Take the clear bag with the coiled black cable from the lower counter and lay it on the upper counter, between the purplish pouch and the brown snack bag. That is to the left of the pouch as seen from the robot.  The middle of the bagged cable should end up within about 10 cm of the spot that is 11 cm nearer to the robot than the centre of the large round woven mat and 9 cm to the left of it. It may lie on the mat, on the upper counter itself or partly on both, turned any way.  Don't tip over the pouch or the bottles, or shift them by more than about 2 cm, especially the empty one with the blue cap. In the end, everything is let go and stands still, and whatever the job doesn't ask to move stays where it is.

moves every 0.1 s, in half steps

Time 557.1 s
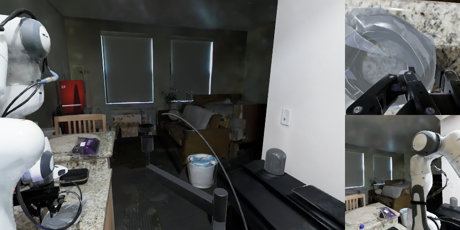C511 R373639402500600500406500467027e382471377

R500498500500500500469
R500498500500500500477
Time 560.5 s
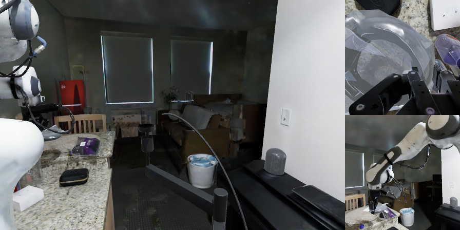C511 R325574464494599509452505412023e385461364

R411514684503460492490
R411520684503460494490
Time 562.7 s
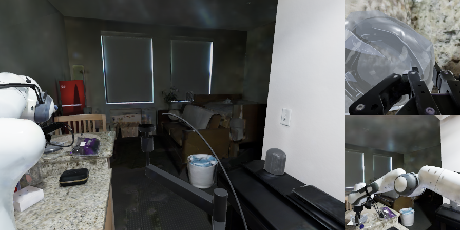C511 R300609503493599511485509402023e366519396

R513506511
R506504503
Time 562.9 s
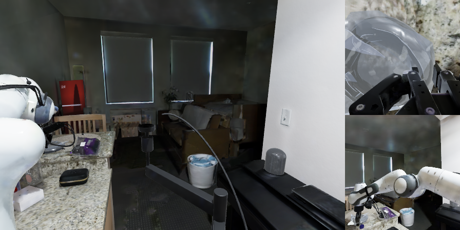C511 R301610505494599511485510402023e366521396

hold
hold
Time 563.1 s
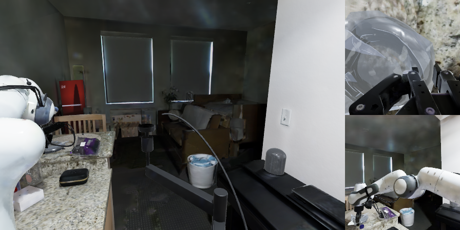C511 R301610505494599511485510402023e366522396

hold
hold
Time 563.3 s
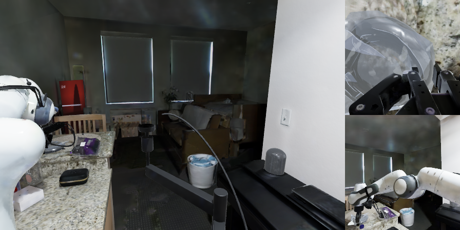C511 R301610505494599511485510402023e366522396

hold
R501500497498500501526
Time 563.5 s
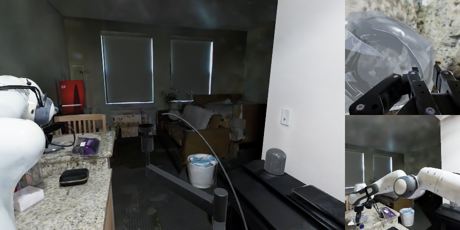C511 R301610505494599511485510402023e366522396

R501500497498500501526
R501500497498500501526
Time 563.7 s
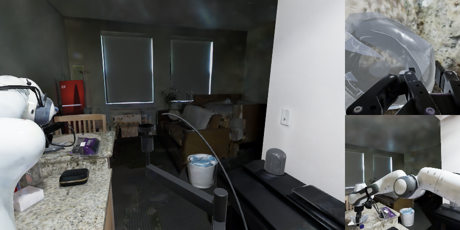C511 R301610505495599511485510402035e366522396

R499500498498500501518
R497498499499500503509
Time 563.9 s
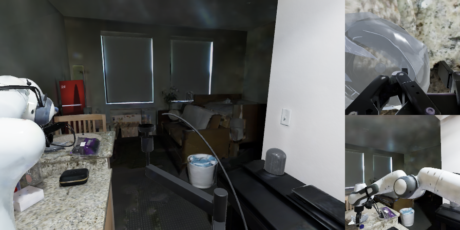C511 R302610505495599511485510402048e366522396

R496496500
R496496500
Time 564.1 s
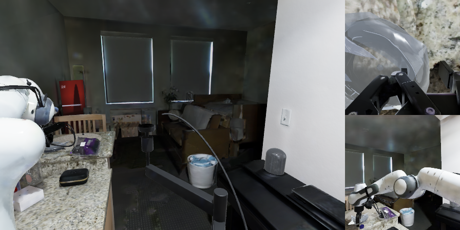C511 R302610505495599511485510402049e366522396

R496496500
R496496500
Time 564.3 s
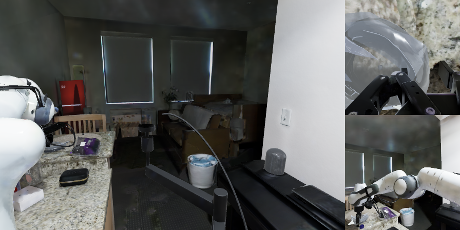C511 R302610505495599511485510402049e366522396

R496496500
R496496500
R496496500
R497496499
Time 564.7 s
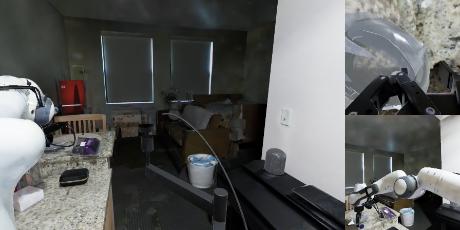C511 R302610505495599511485510402049e366522396

R497452499
R498410496
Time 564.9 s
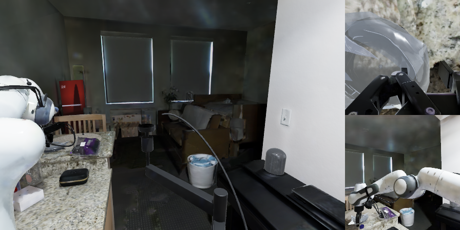C511 R301609505494599511485510402049e366521396

R507370483501500502518
R518348466497500499518
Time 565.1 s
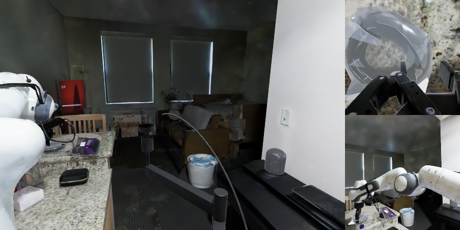C511 R301600507492599513485512402055e366517396

R530344441495500496537
R541348422493500495528
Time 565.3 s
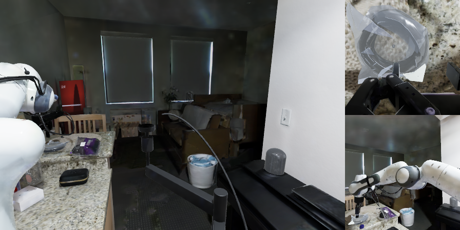C511 R301589506492599514486513402073e368508395

R539396428493502495519
R535442437491502496510
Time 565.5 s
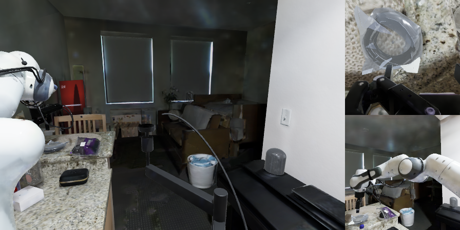C511 R302581504492599514486513402086e370501393

R529480448493504495500
R522502459493504495500
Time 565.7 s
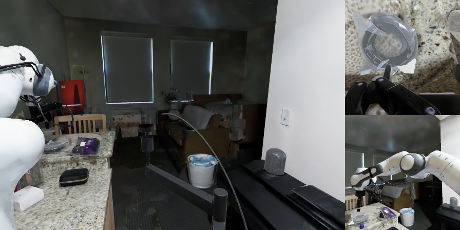C511 R304578501493599513487512402087e372496391

R516504469494504497500
R510498477496504497500
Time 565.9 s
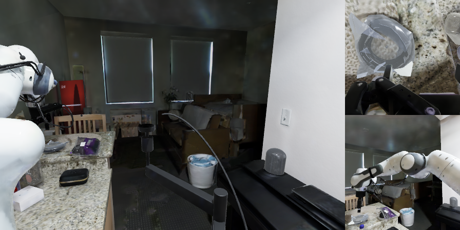C511 R305579499494599512487511401087e372495391

R509492482
R506492486
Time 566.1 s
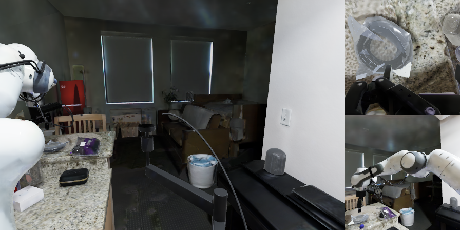C511 R305579498494599511486510402087e372494390

R503498489
R502502495
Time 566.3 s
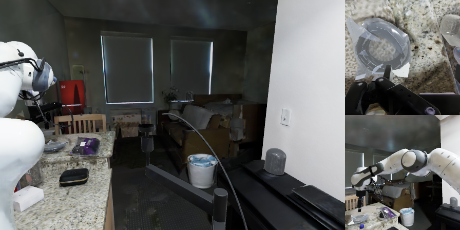C511 R306578497495599511485510402087e373492390

R500506500
R499504503
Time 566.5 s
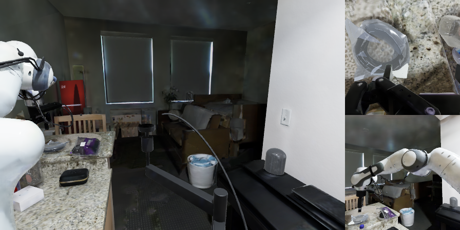C511 R306578497495599511485510402087e373492390

R498504505
R497502506
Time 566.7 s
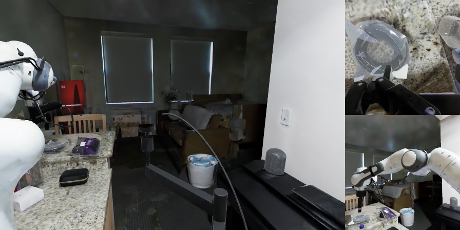C511 R306578497495599511485510402087e373492390

R497500506
R497500506
R497500506
R497500506
R497500506
R497502506
R497502504
R497502504
R497502504
R497502504
R497502504
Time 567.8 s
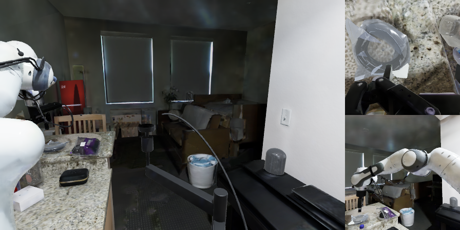C511 R306578497495599511485510402087e373492390

R496518527507500505474
R495534550516500510474
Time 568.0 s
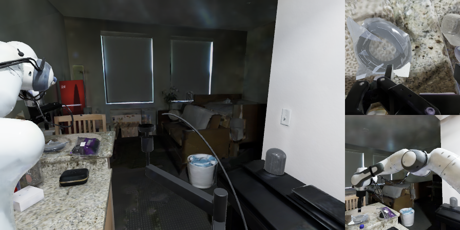C511 R305579499493599513485512402080e373493390

R497550567522500511460
R501560574523500510460
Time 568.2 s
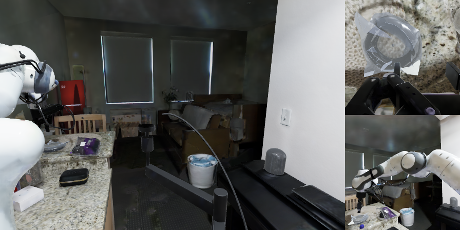C511 R304582504489598519483517403062e373495391

R501564574523498510460
R500560572525498509460
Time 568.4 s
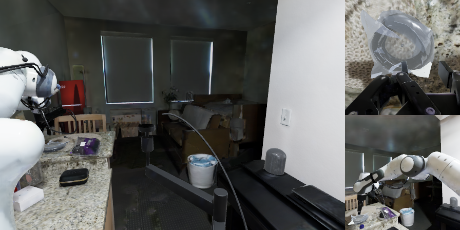C511 R304587509486596524481521404043e373498393

R499540555521496505461
R499538546514496502461
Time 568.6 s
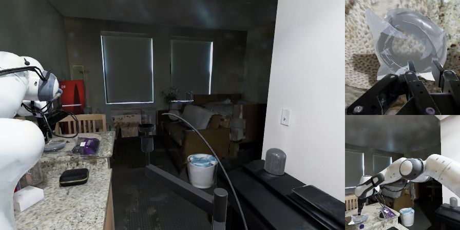C511 R304591513483594528480525405025e373502395

R497534538511496499471
R496532536511494499480
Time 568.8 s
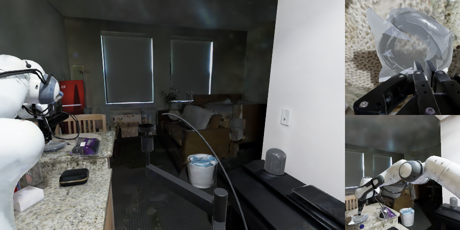C511 R304594515482594530480526406006e373504395

R498526530510494497489
R499526523507494496500
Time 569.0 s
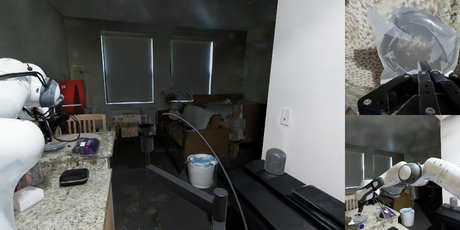C511 R303596516482593531480527406000e373507396

R499522519506494495500
R498520517506494495500
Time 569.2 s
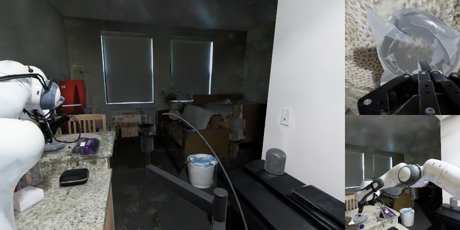C511 R304598517482593531479527406000e372509397

R495518516506494495500
R495518516506494495500
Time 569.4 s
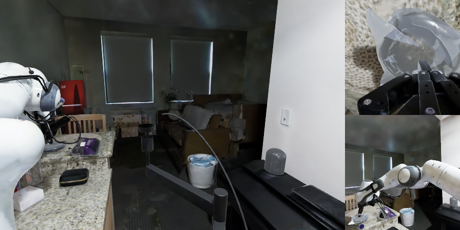C511 R303599517482593531479527406000e372510397

R497518515506494495500
R497520515504494495500
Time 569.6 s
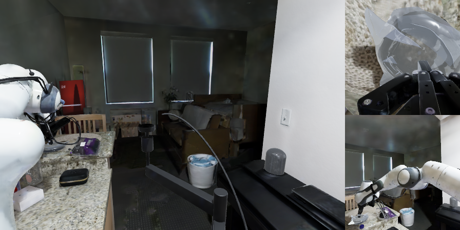C511 R303601518481593531479528406000e372512397

R498514513503494494500
R499508512503494494500
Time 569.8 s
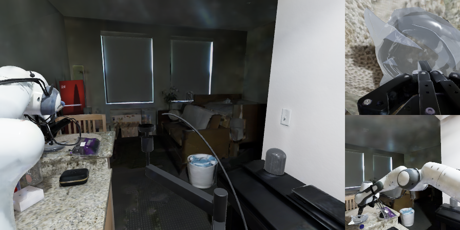C511 R303602519481593532479528406000e372514398

R499504507503494494500
R500500504503494494500
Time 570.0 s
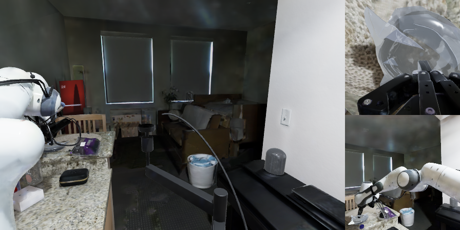C511 R303602519481593532479528406000e371514398

R502500504503494494500
R502500504503494494500
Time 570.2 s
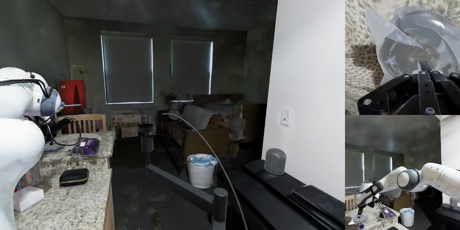C511 R303602519481593532480529406000e371515398

R502500504503496494500
hold
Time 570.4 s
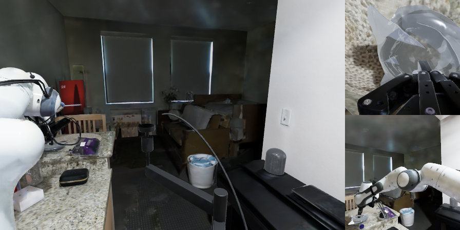C511 R303602519482593533482530406000e371515398

hold
hold
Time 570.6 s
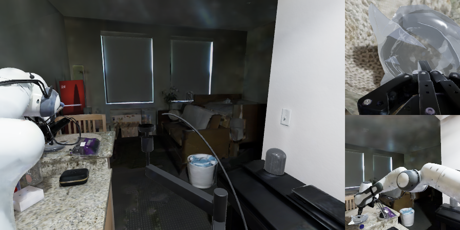C511 R302602520483593533482530406000e371515398

hold
hold
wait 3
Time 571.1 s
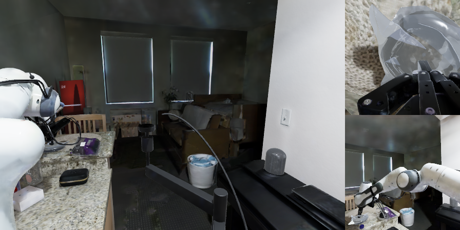C511 R303602520483593533483531406000e371515398

R502506499499498498500
R502512499500496496500
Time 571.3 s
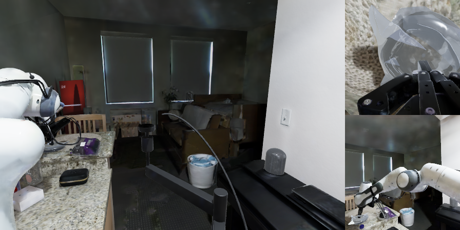C511 R303602520483593533483530406000e371515398

R501516502502496495500
R499518503502496495500
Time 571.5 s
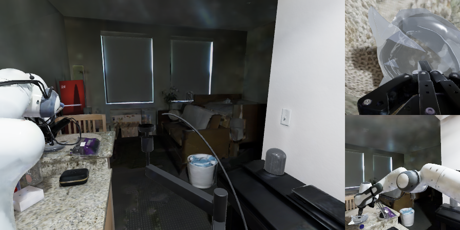C511 R303604520485593533484531406000e370516398

R499520503
R499518503
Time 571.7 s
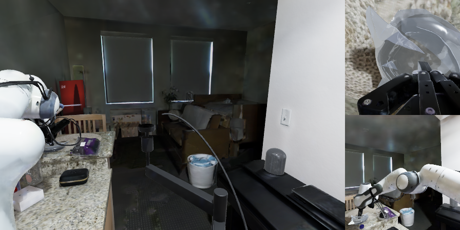C511 R303605519485593533485531406000e370517398

R500518504
R500518504
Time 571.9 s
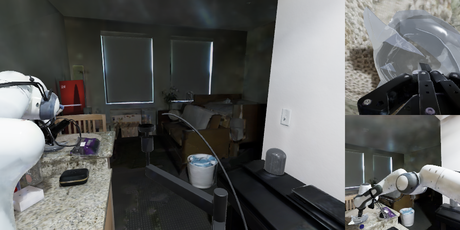C511 R303606519486593533485531406000e370518398

R500514504
R499512503
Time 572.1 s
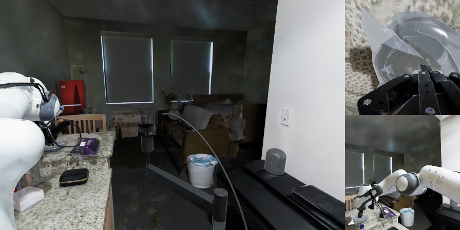C511 R303607519486593533485531406000e370519398

R497510504
R497510504
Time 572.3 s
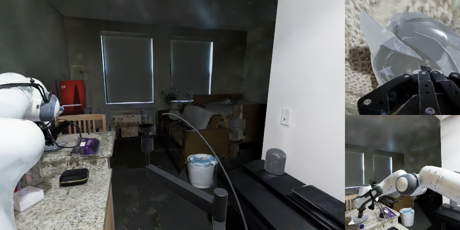C511 R303608519486593533485531406000e370520398

R497510504
R498510505
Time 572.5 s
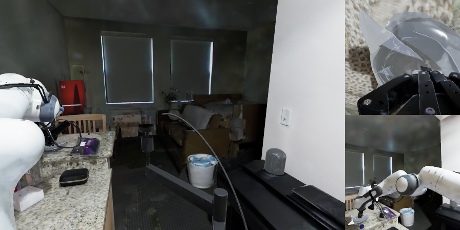C511 R303609520486593533485531406000e369520398

R499512503
R500500500500500500500
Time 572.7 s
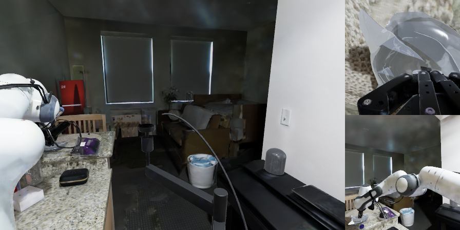C511 R303609520486593533485531406000e369520398

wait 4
R499502498
R498502496
R495504491
R495504487
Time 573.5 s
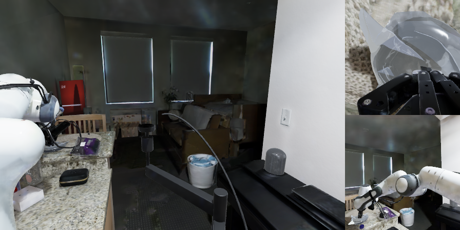C511 R303609520486593533485531406000e369520398

R492506481
R491506478
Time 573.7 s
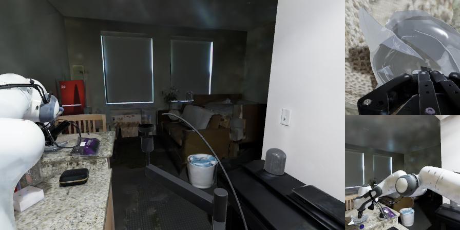C511 R303609520486593533486531406000e369520398

R491508475
R491508471
